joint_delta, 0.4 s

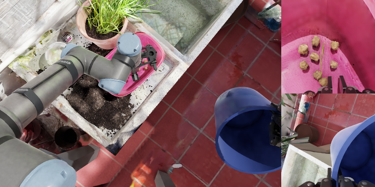R joints -67 -70 -101 -73 79 110, 482 -294 433, 46 0 -89, -89 -1 -46, 12. L joints -95 -113 -109 -49 90 48, 545 125 25, -1 0 -100, -80 -60 1, 16. Camera 319 1 960, 15 6 -99, 36 -93 0

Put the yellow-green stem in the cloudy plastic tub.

R500500500500500500488 L497492513495500497500
